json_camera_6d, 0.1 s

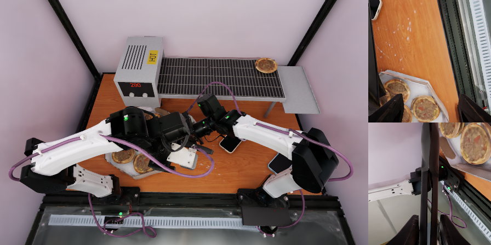R -31 71 711, -87 45 22, 45 49 75, 17. L -30 123 606, 33 48 81, -25 87 -42, 50. Camera 851, -2 -52 -85
{"right": {"position": [-0.031, 0.071, 0.711], "rotation": [-0.227, -0.746, 0.626, 0.447, 0.492, 0.747], "gripper": 0.017}, "left": {"position": [-0.030, 0.123, 0.606], "rotation": [0.908, 0.069, -0.412, -0.255, 0.873, -0.415], "gripper": 0.050}}

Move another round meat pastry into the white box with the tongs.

{"right": {"position": [-0.048, 0.116, 0.727], "rotation": [-0.359, -0.627, 0.692, 0.393, 0.571, 0.721], "gripper": 0.012}, "left": {"position": [0.011, 0.105, 0.603], "rotation": [0.855, 0.044, -0.517, -0.297, 0.858, -0.419], "gripper": 0.050}}
